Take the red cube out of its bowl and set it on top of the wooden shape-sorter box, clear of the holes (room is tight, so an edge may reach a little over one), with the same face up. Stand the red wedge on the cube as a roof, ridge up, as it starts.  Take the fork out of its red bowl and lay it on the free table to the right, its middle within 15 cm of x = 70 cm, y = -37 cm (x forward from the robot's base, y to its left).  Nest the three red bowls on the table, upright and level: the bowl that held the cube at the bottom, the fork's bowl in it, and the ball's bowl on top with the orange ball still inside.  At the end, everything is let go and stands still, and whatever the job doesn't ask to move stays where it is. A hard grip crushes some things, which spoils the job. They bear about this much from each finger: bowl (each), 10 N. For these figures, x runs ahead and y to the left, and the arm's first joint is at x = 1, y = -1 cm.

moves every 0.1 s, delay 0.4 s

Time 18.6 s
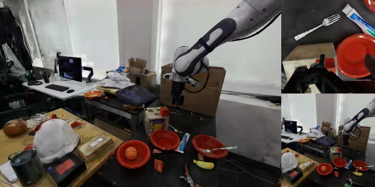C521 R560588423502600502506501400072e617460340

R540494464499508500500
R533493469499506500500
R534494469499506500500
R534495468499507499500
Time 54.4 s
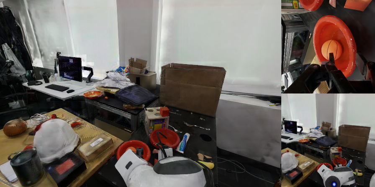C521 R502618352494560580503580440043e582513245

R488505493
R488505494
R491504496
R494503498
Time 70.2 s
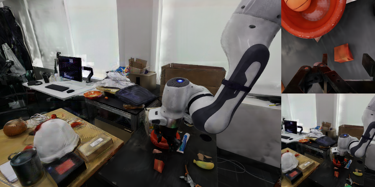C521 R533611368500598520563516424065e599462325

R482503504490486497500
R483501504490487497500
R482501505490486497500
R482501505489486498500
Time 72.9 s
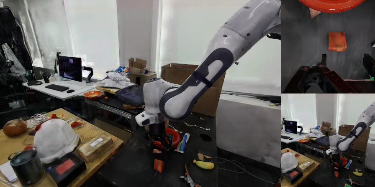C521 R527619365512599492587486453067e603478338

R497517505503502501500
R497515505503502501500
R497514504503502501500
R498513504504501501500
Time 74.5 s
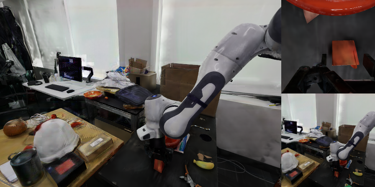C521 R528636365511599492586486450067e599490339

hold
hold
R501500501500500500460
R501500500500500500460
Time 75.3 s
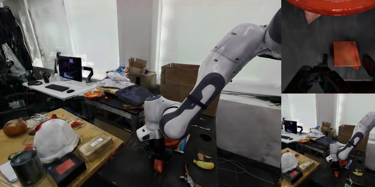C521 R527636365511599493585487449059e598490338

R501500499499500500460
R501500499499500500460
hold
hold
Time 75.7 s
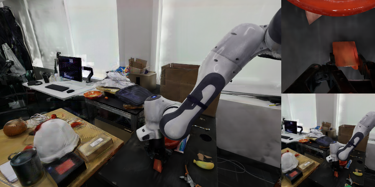C521 R527636365511599494585487450041e599490338

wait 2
R501485498499504500490
R501470498499507500490
R502448502500513500490
R505429506500517499490
R511419516499519499490
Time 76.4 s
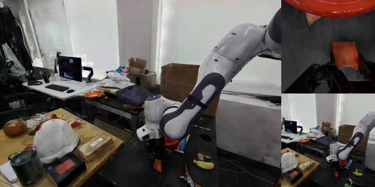C521 R527636366511599494585487449041e599490338

R517417524498520498490
R523424533498520497490
R525432538498520497490
R524439541498520498490
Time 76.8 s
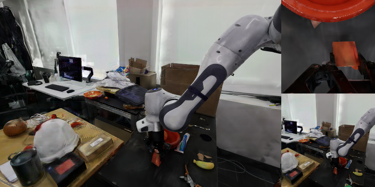C521 R525626369508599493579490439041e601484339

R521442541498520498490
R518446545498520498490
R516448549498520499490
R513457547498519499490
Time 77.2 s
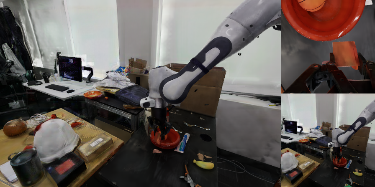C521 R529606383507599492565490425041e608472340

R511466543498517499490
R508473539498515499490
R502481525498511499490
R500487526497510500490
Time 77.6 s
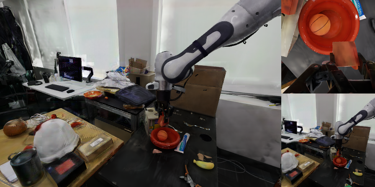C521 R536592399505599491549489413041e613467342

R500491529497511500490
R501492533497511500490
R500493530498510500490
R498495526498509500490
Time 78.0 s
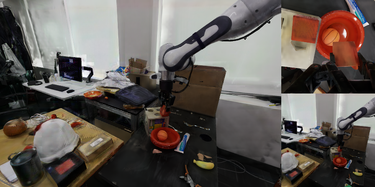C521 R541584412505599490537489408041e615468344

R496496521498508501490
R495496517498507501490
R494496513498505501490
R494495510498504501490
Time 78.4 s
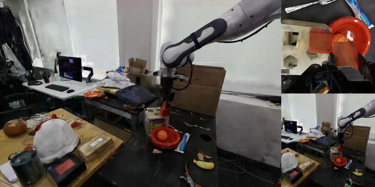C521 R544583421504599490528489405041e615473346

R494495508498504501490
R494495507498504500490
R495495507498504500490
R494495507498504500490
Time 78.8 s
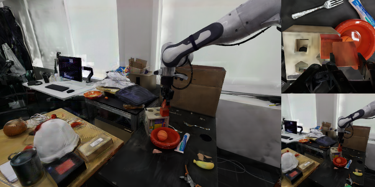C521 R545583427503599489522489403041e615478348

R493495504498503501490
R492495501
R492495498
R492494497
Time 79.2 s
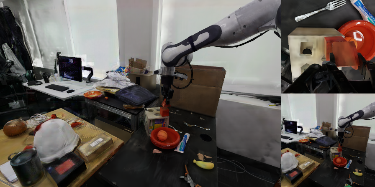C521 R546583430503599489519489402041e615481348

R492493496
R493494497
R495496498
R498499499
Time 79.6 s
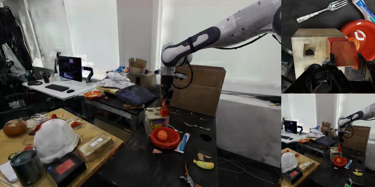C521 R546583432502599489517488402041e614484349

hold
R502502500
R502501500
hold
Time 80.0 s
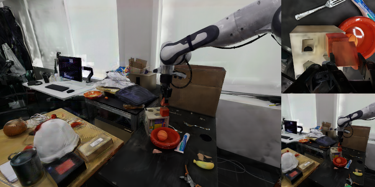C521 R543581431502599487517487402041e613485348

hold
hold
R501506500
R501511500
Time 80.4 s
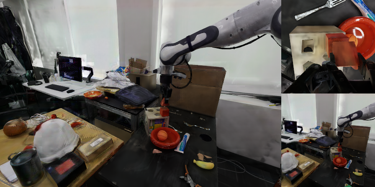C521 R544582431502599487517487402041e613485348

R501513501
R500514502
R499513503
R498512504
R498512505
R497512505
R497511506
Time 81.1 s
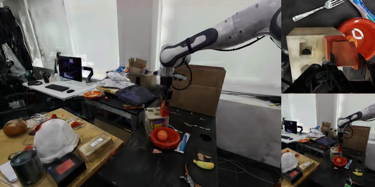C521 R544585430503599486516486402041e613486348

R497508505
R497505505
R496503505
R496502505
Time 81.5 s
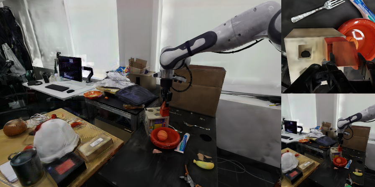C521 R545588430503599486516485402041e613488349

R497502505
R497502504
R498502502
R499501501
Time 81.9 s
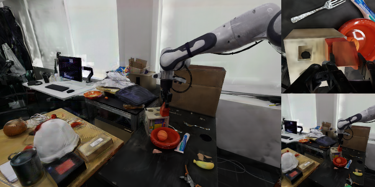C521 R545589430503599486516485402041e613489349

hold
hold
hold
R500501500500499500533
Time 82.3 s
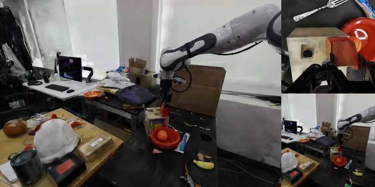C521 R544589431502599487517487402041e613490349

R500501500500499500533
R500501500500500500533
R500500500500500500525
R500499500500500500516
R500498500500500500508
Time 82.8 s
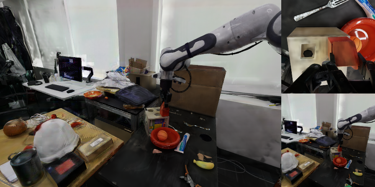C521 R544589431502599487517487402045e612490349

R500498500
hold
hold
hold
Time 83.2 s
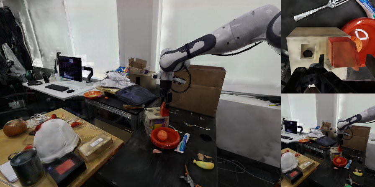C521 R544590431502599487518487402074e612490349

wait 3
R501488500
R502478500
R504461498
R507447494
R515446477
R523452460498500498500
R527466456497500497500
R526478459498501497500
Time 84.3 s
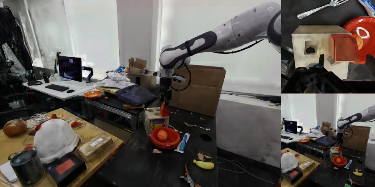C521 R543585433501599489518489402074e613487348

R523487465498501498500
R518493471
R515494476
R513494478
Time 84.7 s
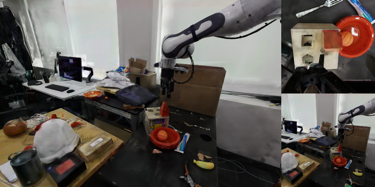C521 R545572428501599489519489402074e615473346

R511493480
R510492481
R508493484
R506494486
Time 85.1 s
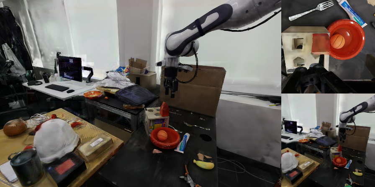C521 R548570423502599487519487403074e618465344

R505495488
R505496489
R504497490
R504498490
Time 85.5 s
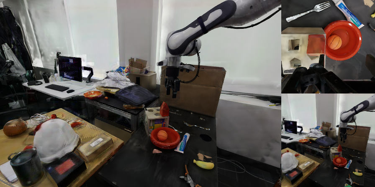C521 R549569421503599487519487403074e619462342

R504500491
R503502493
R502502497
R500502499
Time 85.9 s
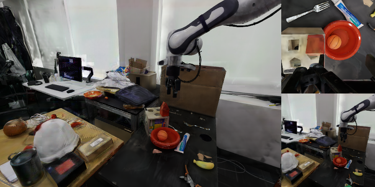C521 R550568420502599488518488402074e620460342

hold
R499501502
R499500503
R499500503
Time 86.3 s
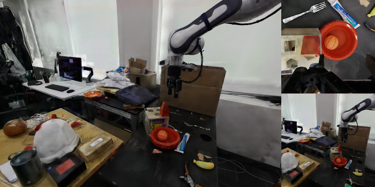C521 R551567417502599487517487402074e621458341

R499500503
R499500503
R499500503
R499500503
R499500503
R499501502
R500501502
R500502501
R500502501
R501514492501500500460
R501527484502500500460
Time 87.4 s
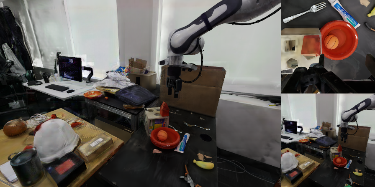C521 R551567418502599487517487402074e621458341

R502526483502500500460
R503532477503500499460
R504534474504500500460
R505537470504500500460
R507529474503500499467
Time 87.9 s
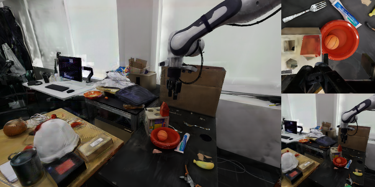C521 R550570416501599488518488402056e621458341

R509528474504500499476
R509529474505501499486
R510534471505501499495
R510527475504500499500
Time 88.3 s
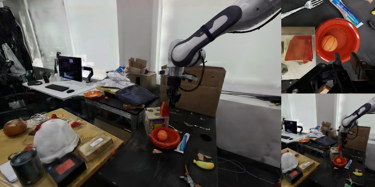C521 R549581410500599490518490402019e620458340

R510528475504500499500
R510530475504500499500
R510535473505501500500
R510528477504501500500
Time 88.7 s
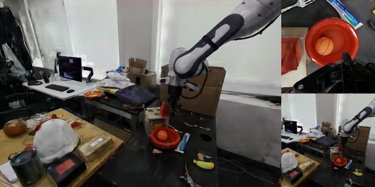C521 R550591403500600493518493402000e618458340

R509531477504501499500
R509531478504501499500
R509533479504500499500
R508530481504500500500
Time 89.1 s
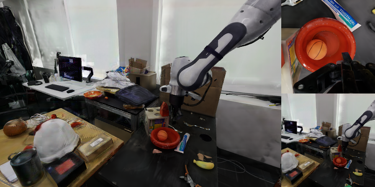C521 R550600396500600496518496402000e616459339

R508527487503500500500
R508523492
R508519497
R507516499
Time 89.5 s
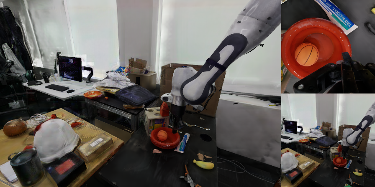C521 R551610390499600499518499402000e613462339

R506513500
R504512501
R503511501
R502511502
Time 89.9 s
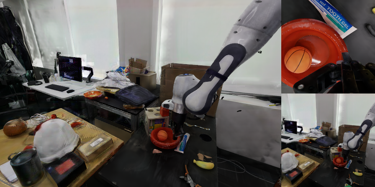C521 R552617387499600499518500402000e611466339

R502512502
R502510503
R502507503
R502504504
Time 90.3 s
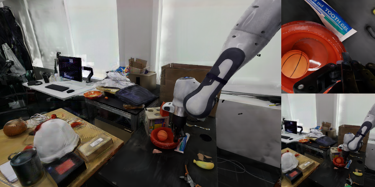C521 R552620386499600499518499402000e610468340

R503502504
R503502504
R503502503
R502502502
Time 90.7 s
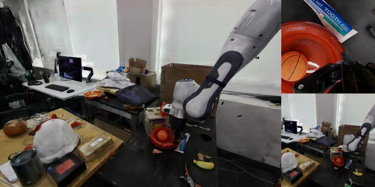C521 R552622386499600499518499402000e609469340

R501501501
R501501500
R501488500500500500540
R501476500500500500540
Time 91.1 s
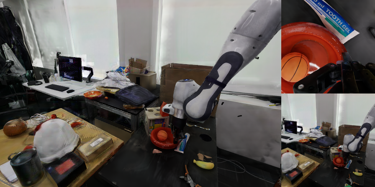C521 R552622387499600500518500402000e609469340

R501456500500500500540
R503439498500500499531
R506431493499500499522
R509429488497500498513
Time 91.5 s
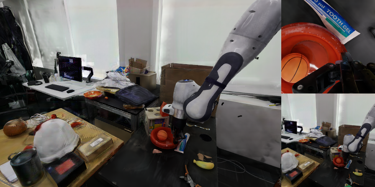C521 R552622387499600501518501402008e609469340

R511447485496501498505
R513466484496501498500
R513483483496501499500
R511492484496501499500
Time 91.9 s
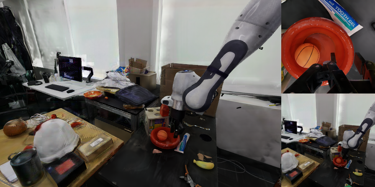C521 R550610391498600504518505402041e611462337

R510494485496501500500
R508493488496501500500
R506492490497501500500
R504492493
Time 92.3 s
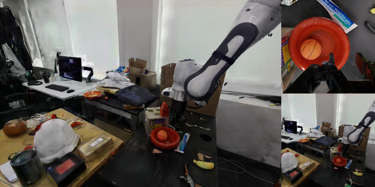C521 R551600390500600505518505402043e613455334

R502494496
R500497497
hold
hold
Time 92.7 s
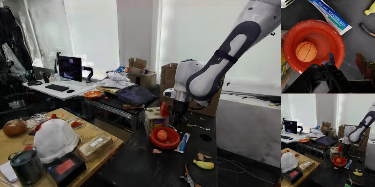C521 R553600388500600502517502401043e615453334

R500502502
R499502502
R499502502
R499502502
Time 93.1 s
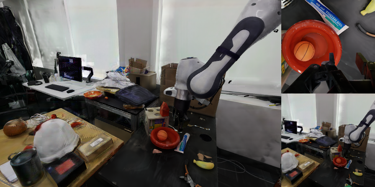C521 R553598386500600501517501401043e615452333

R499502502
R499502502
R499502502
R499502502
R499502502
R499502502
R499502502
R499502502
R499502502
R499501502
R499501502
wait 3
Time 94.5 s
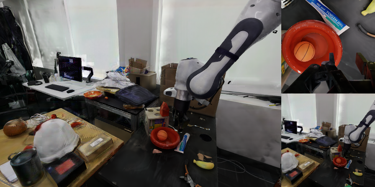C521 R553599387500600501517501401043e615452333

done
